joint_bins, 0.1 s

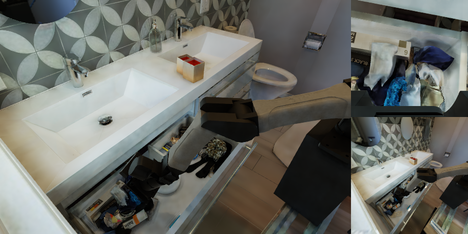R joints 47 197 134 8 14 19, 393 374 -212, 56 23 -79, 39 -92 0, 45. Camera -7 565 535, 58 -50 -64, -65 -76 0

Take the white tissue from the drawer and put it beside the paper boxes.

128 129 129 126 128 128 138
